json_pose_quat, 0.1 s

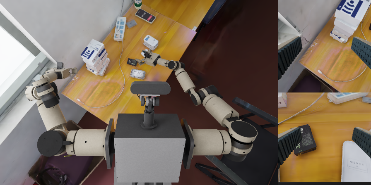R 628 35 61, 52 65 -55, 79 -61 4, 76. L 410 447 291, 57 1 -82, 2 -100 1, 76. Camera -20 50 1215, 30 -1 -95, 0 -100 1
{"right": {"position": [0.628, 0.035, 0.061], "rotation": [0.195, -0.786, -0.397, -0.432], "gripper": 0.076}, "left": {"position": [0.410, 0.447, 0.291], "rotation": [0.000, -0.954, -0.012, -0.298], "gripper": 0.076}}

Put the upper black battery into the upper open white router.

{"right": {"position": [0.601, 0.069, 0.040], "rotation": [0.206, -0.791, -0.409, -0.405]}}
